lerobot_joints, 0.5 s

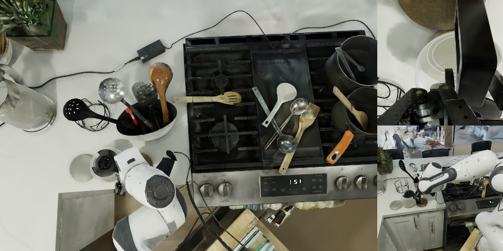R joints -118 11 120 -136 15 159 -42, 600 33 105, 45 24 -86, -48 88 -1, 35. Camera 422 -114 942, 16 -15 -98, -69 -73 0
{"j1.pos": -118.4, "j2.pos": 10.6, "j3.pos": 119.8, "j4.pos": -136.2, "j5.pos": 14.7, "j6.pos": 159.1, "j7.pos": -42.1, "grip.pos": 41}

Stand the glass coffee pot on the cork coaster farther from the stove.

{"j1.pos": -117.0, "j2.pos": 10.6, "j3.pos": 118.5, "j4.pos": -136.1, "j5.pos": 17.2, "j6.pos": 159.1, "j7.pos": -44.5, "grip.pos": 66}
